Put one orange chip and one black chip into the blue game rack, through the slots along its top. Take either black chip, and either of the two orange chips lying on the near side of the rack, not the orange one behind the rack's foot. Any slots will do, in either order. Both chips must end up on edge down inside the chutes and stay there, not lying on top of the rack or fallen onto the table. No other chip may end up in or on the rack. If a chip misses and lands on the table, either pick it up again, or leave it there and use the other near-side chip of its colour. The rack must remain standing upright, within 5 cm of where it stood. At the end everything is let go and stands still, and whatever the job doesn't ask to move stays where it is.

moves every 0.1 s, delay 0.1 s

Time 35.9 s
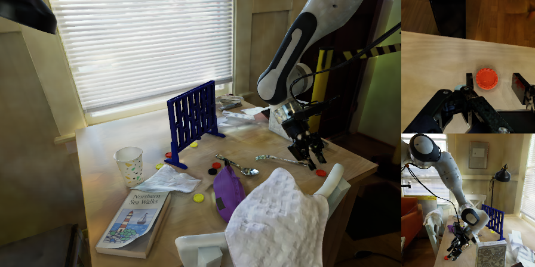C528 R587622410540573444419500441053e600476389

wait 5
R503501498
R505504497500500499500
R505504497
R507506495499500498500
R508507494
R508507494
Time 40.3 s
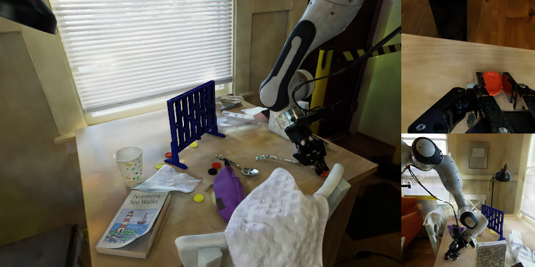C528 R590625408541571443419500441029e600477390

R476438514515497513490
R468431519518496515490
R464428520520495516490
R459432522520496516490
R457438524519496516490
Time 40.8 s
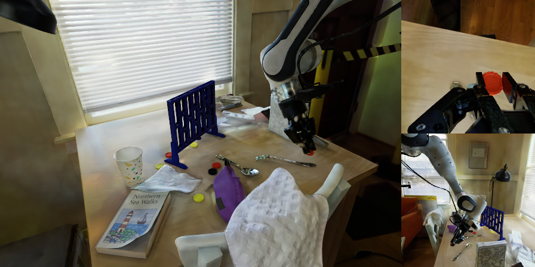C528 R577605414530585457422495437029e610461381

R454444526518497515490
R452448529518497514490
R449452531518497513490
R446454533517497513490
R442456535517497513490
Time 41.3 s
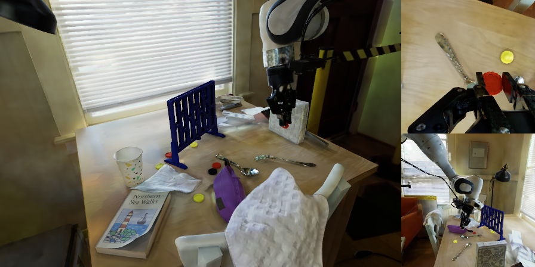C528 R558585422511597477427493432029e622450373

R439457537517497513490
R444464534515498511490
R449470530513498510490
R454474528512498508490
R466482523510499506490
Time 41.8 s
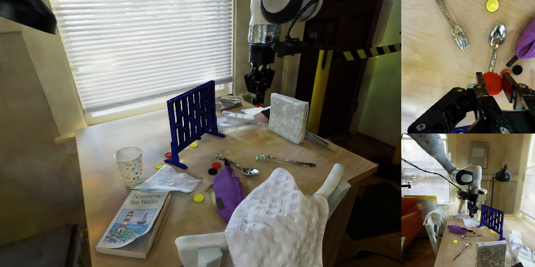C528 R536570432493600496431492428029e624448370

R465484524510499506490
R461484525510499506490
R456483528511498507490
R462487524510499505490
R460489525510499506490
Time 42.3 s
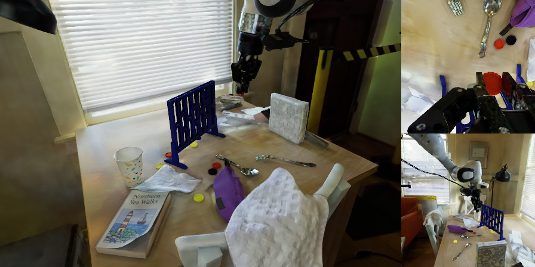C528 R526563437484599505433492426029e623449370

R458489527511498507490
R453488529512498509490
R461491525510498506490
R459492525511498507490
R456492527513497509490
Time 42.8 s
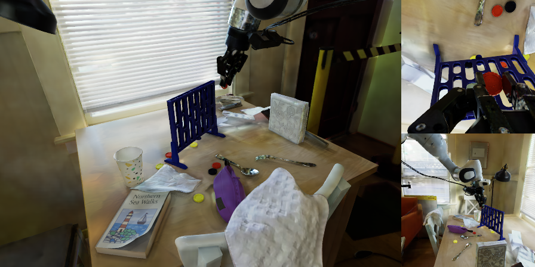C528 R514558443473595515435493424029e619451371

R453492529514497510490
R454497528515496510490
R457500526514496510490
R461503524513496509490
R467503521511496507490
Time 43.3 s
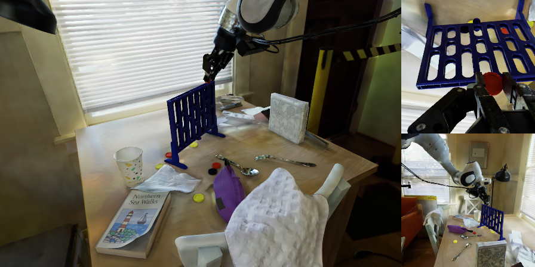C528 R500556450459587528437495422029e614455372

R473505519509496504490
R477505517507496502490
R479505516505497501490
R481505515504497501490
R482505514504497501490
